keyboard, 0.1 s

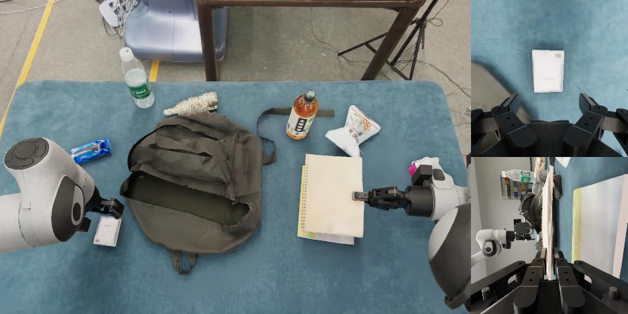R 317 774 212, -95 26 15, 26 97 -4, 8. L -347 794 175, -1 100 -9, -100 -1 10, 81. Camera 876, 0 92 39, 100 0 0

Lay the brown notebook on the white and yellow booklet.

R> x8 L> x1
